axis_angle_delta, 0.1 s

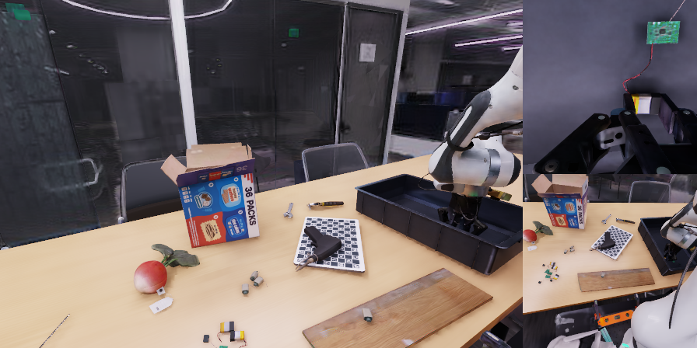R 418 -398 25, 0 -1 -100, -98 19 0, 30. Camera 106 480 506, 83 -46 -32, -49 -87 -2

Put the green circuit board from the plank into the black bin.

position: -0.2 0.1 0.2; rotation: 0.34 0.94 -0.01 0.6; gripper: 5.0
